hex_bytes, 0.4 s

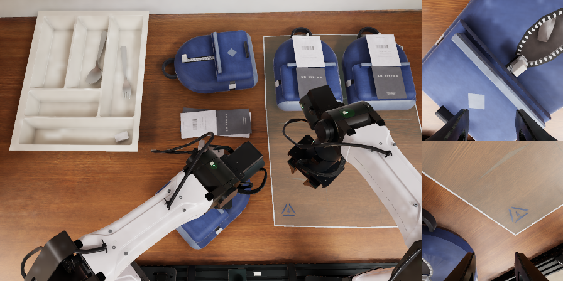R 190 768 179, -15 98 -14, 68 0 -73, 31. L -31 767 138, -14 98 12, 99 15 -3, 36. Camera 896, -2 95 32, 100 2 0

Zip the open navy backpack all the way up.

7E67F0805800800800A897447137EC85D8EA4899CB
